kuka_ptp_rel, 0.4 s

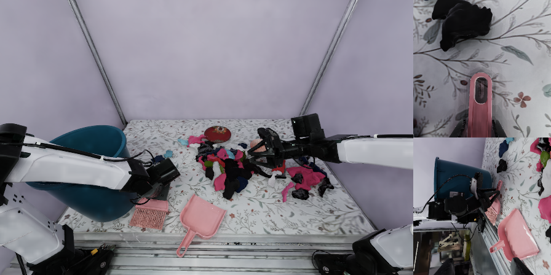R joints 20 85 47 -2 -64 44, 263 -137 197, 1 96 -29, 18 -28 -94, 49. L joints -52 95 45 -28 -26 -43, 237 215 25, 47 13 -88, -8 -98 -18, 21. Camera -92 8 579, 77 2 -64, 2 -100 -1

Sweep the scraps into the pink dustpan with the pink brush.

R: GRIP(48.3)
L: PTP_REL {A1 -3.52, A2 -2.13, A3 5.40, A4 -0.70, A5 0.37, A6 6.45}
L: GRIP(0.0)
